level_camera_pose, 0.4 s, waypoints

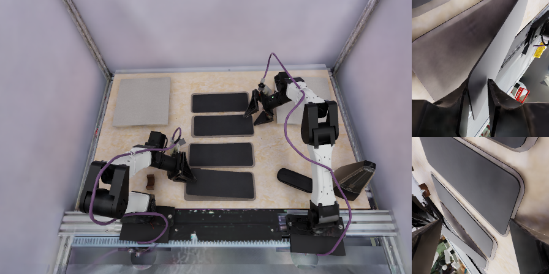R 166 936 616, -78 62 -1, 62 78 1, 82. L -88 925 334, 79 61 -3, 61 -79 0, 19. Camera 984, -3 87 49, 100 4 0
R541734404422562499562578501082 L478731333579561497561421500019

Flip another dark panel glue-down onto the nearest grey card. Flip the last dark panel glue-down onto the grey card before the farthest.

R545733402422562497562578500081 L478732333579561498561421500022
